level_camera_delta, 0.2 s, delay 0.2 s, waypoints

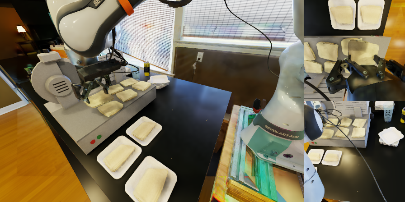R -249 277 400, -6 100 4, -61 -1 -79, 83. Camera 473, -2 59 80, 100 4 0

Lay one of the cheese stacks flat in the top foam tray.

R522515574499514496499
